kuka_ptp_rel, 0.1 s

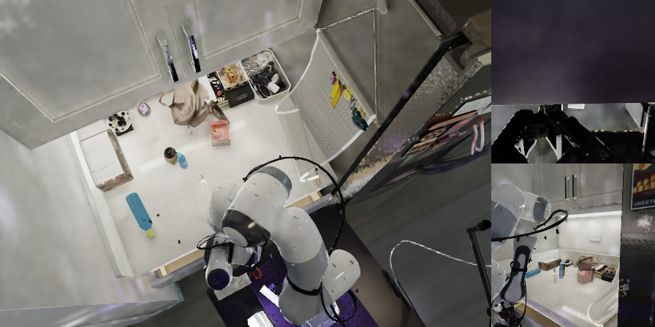R joints 2 38 25 -149 -116 149 144, 265 184 -175, 24 -13 -96, 13 99 -10, 70. Camera 92 186 1379, 28 -19 -94, -56 -83 0

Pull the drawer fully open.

PTP_REL {A1 0.22, A2 -3.29, A3 1.32, A4 -1.62, A5 4.43, A6 0.22, A7 -2.52}
GRIP(65.6)
